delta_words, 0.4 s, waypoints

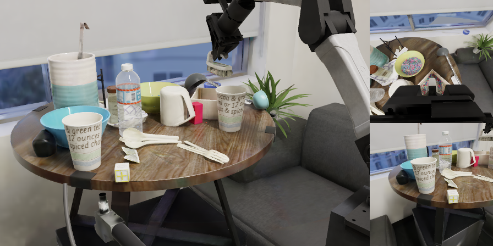R 97 221 1116, -39 68 62, 85 1 52, 14. Camera 405, 0 36 93, 100 0 0

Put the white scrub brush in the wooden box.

R left 8 down 50 away 29 tipaway 1 ccw 2 close 14
